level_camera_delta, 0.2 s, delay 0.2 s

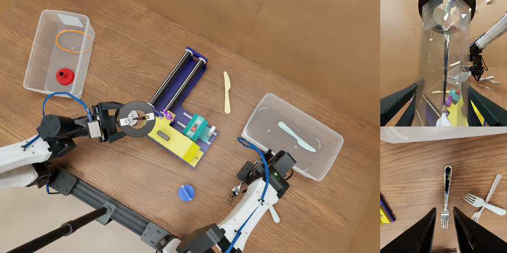R 207 892 -35, 0 100 0, 80 0 -60, 33. L -158 667 130, 98 -18 13, 17 27 -95, 65. Camera 959, 0 99 16, 100 0 0

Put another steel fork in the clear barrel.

R503504497499501501501 L500500500500500500460
